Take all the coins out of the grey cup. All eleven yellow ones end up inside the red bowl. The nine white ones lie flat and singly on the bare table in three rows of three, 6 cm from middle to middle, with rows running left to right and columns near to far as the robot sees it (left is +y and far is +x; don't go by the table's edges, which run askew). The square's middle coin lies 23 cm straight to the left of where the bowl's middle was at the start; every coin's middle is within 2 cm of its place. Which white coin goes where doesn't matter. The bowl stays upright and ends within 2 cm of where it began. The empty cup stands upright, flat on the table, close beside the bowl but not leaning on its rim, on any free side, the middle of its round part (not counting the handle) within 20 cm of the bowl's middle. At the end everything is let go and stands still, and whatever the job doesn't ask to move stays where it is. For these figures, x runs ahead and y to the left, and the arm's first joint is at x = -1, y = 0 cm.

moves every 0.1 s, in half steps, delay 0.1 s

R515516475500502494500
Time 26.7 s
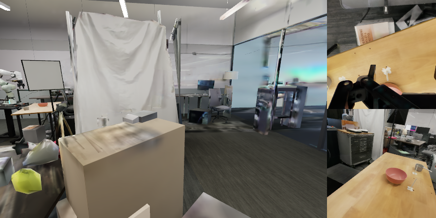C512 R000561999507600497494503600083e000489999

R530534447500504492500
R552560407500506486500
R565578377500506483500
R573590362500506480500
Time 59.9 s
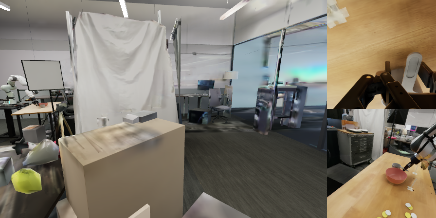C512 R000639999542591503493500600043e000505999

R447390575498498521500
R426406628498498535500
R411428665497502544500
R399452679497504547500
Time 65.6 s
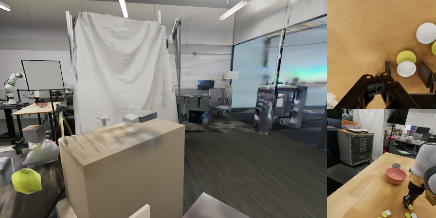C512 R000649999499600498509502600043e000492999

R500522500
R500522500
R500522500
R500522500
R500522500
R500522500
R500522500
R500522500
R500522500
R500522500
R500522500
R500510500490500498500
R500496500475500499500
R500498500475500499500
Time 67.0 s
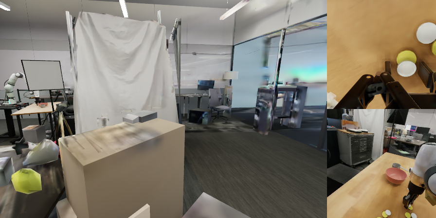C512 R000649999499600497509503600043e000492999

R498502504483500500500
R497506503492500500460
R497504489496502501460
R500500500500500500460
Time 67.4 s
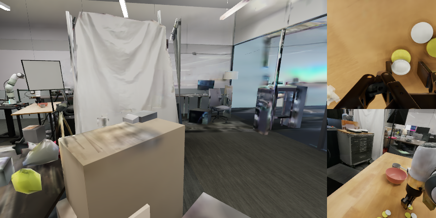C512 R000648999500599488508512599036e000493999

R500500500500500500470
R494508500500500500474
R493510498500500500474
R493508498500500500474
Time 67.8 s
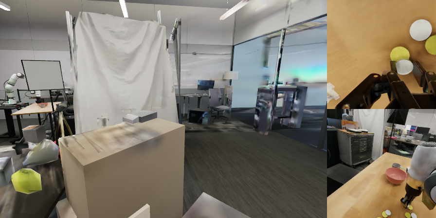C512 R000648999500599488507512599027e000493999

R496506498
R496506498
R496506498
R496506498
R496484498
R496464498
R507434507508500500490
R515406519516502502490
R521400527521502502490
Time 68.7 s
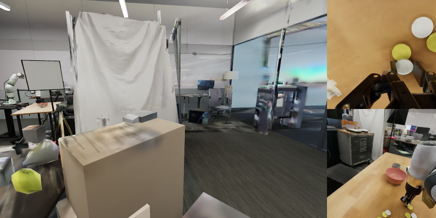C512 R000646999500599488507512599027e000492999

R523404527525500501490
R511432517521498502490
R500456508516496502490
R491476508511496503490
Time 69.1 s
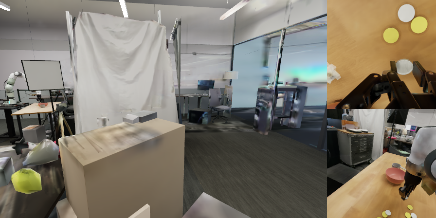C512 R000635999501600496509504600027e000487999

R488484511508496503490
R487488512508498503490
R490486510508498503490
R493486507507498502490
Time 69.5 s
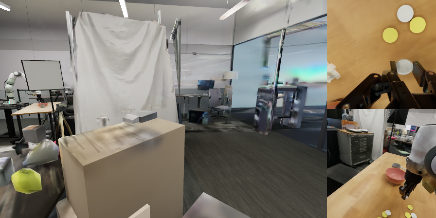C512 R000635999500600497508503600027e000486999

R494486503
R496490501
R494496500
R494500500
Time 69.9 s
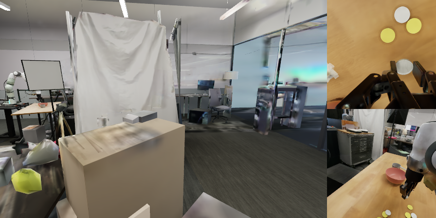C512 R000633999500600500507500600027e000485999

R497504500
hold
hold
R503502500
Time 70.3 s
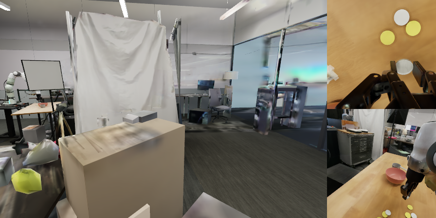C512 R000633999499600500507500600027e000485999

R503502500
R503502500
R503502500
R503502500
R503502500
R532504519499504499490
R561506538
R604512569499510499490
R636520591499514501490
R656530603497516503490
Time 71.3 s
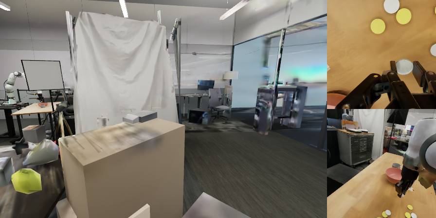C512 R000631999501600501508498600027e000487999

R669536605496518504490
R673542603496518504490
R676544603496518504490
R672554599496518504490
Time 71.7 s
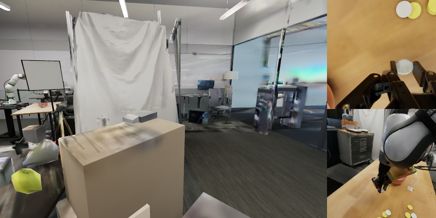C512 R000631999501600502515498599027e000500999

R669562596496518504490
R631586571496514501490
R595606548496510501490
R557594523496508501490
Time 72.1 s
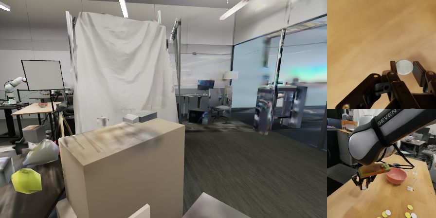C512 R000637999501600501521498598027e000520999

R534572509497506503490
R521544502497506503490
R514524500500506503490
R508514500500506503490
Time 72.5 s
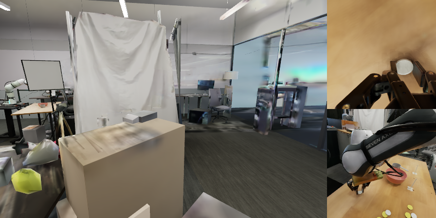C512 R000647999501600500521499598027e000532999

R504514499498506504490
R502514496498506504490
R502516496498506504490
R500514494497506503514
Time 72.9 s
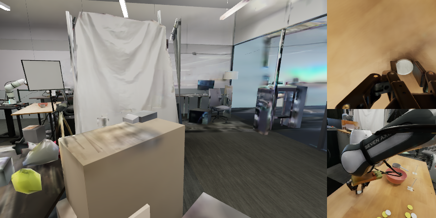C512 R000647999501600501521499598027e000533999

R500514494497506503514
R500512494497506503514
R500512494497506503507
R499480493
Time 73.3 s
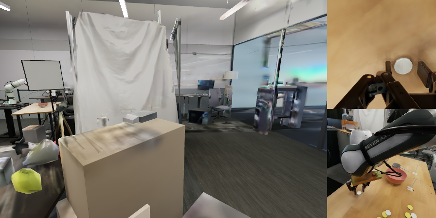C512 R000648999501600501522499598041e000533999

R499446493
R461430468499506501500
R419422441499508501500e449356485
R373438413497510503500e430328481
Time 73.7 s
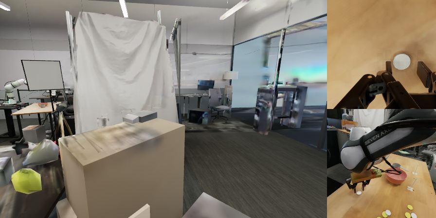C512 R000644999501600501525499597040e000530999

R338456400497512503500
R313472393497510503500
R302480393496508501500
R298482392497508500500
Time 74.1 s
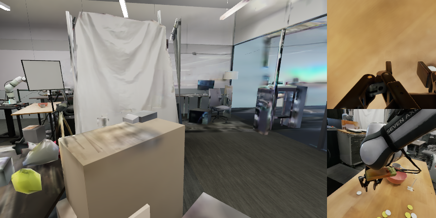C512 R000640999500600501533499594040e000513999

R299478390499506499500
R302476393499506499505
R306474395501506499505
R314484401501504499505
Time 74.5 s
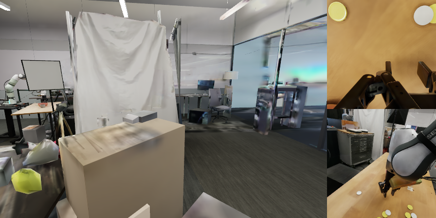C512 R000641999499600499540501592043e000498999

R323496409503504497500
R364520436
R403542462
R444538484503494497500
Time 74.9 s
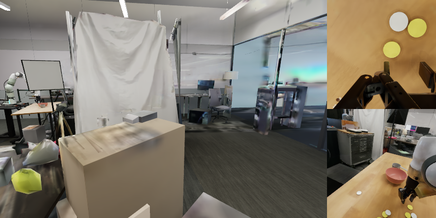C512 R000644999499600499545502589046e000490999

R469530494503494497500
R486520497502494496500e513506490
R492516497500492497500
R493512496500492497500
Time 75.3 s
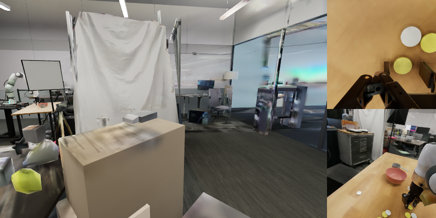C512 R000649999499600500546501589046e000491999

R493510496500492497500
R496506496499492496500
R496506496499492496500
R494506497499492496500
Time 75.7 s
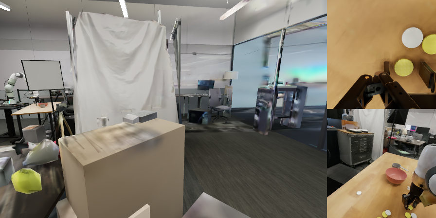C512 R000650999499600500546500589046e000491999

R493506496499492496500
R493506496499492499500
R493506496499492499500
R493506496499494499500
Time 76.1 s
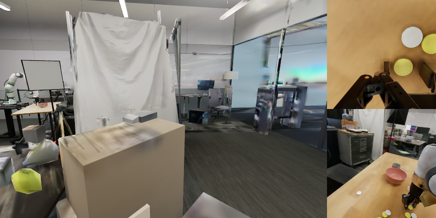C512 R000650999499600500545500589046e000491999

R493506496499494499500
R493506496499494499500
R493506496499494499500
R493506496
R493506496
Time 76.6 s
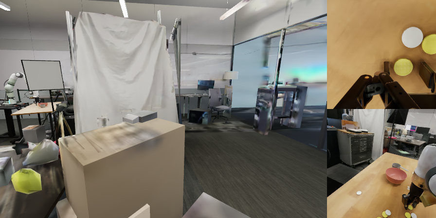C512 R000650999499600500544500590046e000491999

R493506496
R493500496
R493496496
R493498496499496499460
R493498496499496499460
R490494496499496499460
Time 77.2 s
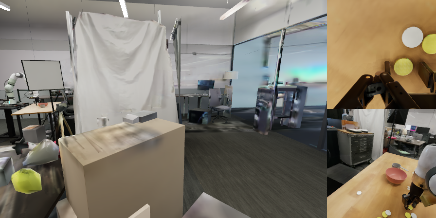C512 R000649999499600500544500590039e000491999

R487492495499496499466
R500500500500500500474
R500500500500500500474
R500500500500500500474
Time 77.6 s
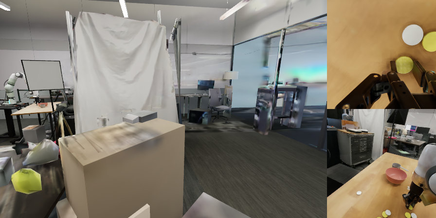C512 R000649999500600501545500589027e000491999

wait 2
R500498500
R500474500
R500452500500498500490
R506422500500472500490
R506398503500448500490
R506394506501430501490
R503400503501422501490
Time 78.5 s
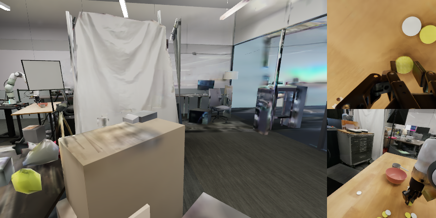C512 R000642999501600499531500595027e000488999

R497418500500430503490
R493436496500440503490
R489456494500460503490
R486470491500476503490
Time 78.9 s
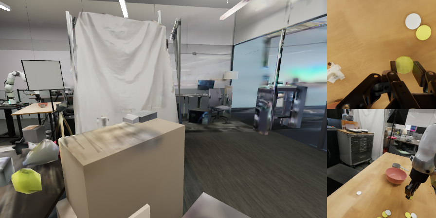C512 R000632999501600500499500600027e000483999

R485480493500486503490
R483482494500492503490
R485482495500494503490
R485482495500494503490
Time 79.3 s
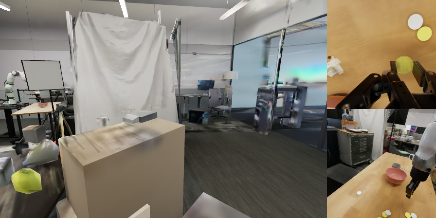C512 R000631999501600500493500600027e000482999

R486484494
R489486494
R492492497
R496496498
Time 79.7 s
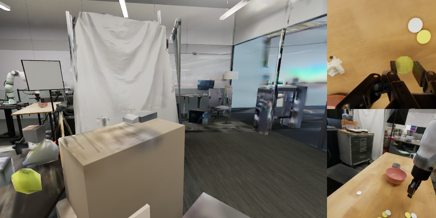C512 R000629999500600500491500600027e000481999

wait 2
R503504500
R503504500
R503504500
R503504500
R503504500
R503504500
R503504500
R530502485499498501490
R557498470499494501490
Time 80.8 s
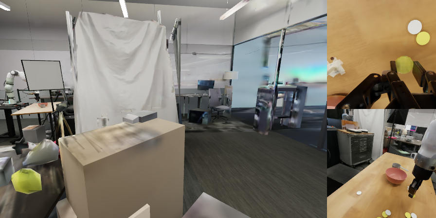C512 R000629999500600501491499600027e000481999

R600494446499488501490
R635494427499484501490
R655494416500482500490
R665498418500482500490
